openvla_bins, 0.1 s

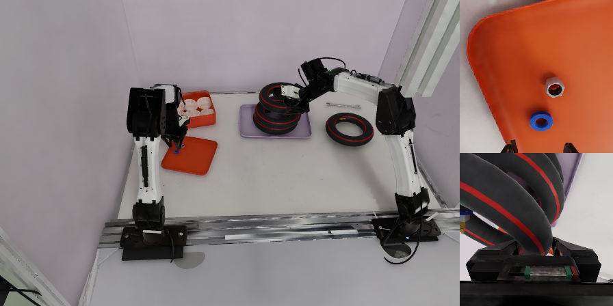R 216 -176 1289, -59 33 73, 0 91 -41, 43. L -214 -30 1297, -1 72 69, 91 30 -30, 32. Camera 939, 0 -71 -71

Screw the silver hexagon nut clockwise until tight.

129 130 130 128 128 129 92 128 128 128 128 128 128 92
